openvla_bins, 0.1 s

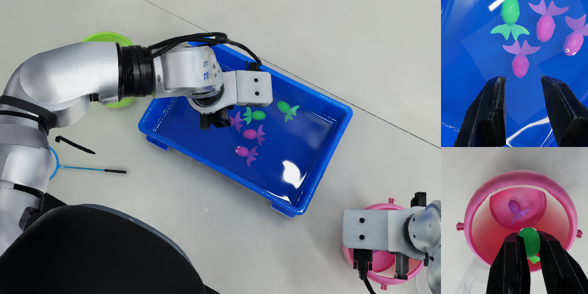R 236 128 608, -2 26 97, 9 -96 26, 14. L 7 -55 707, 25 24 94, 2 97 -25, 31. Camera 744, 0 -24 -97

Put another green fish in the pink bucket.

128 131 136 128 128 128 29 129 129 133 128 128 128 101
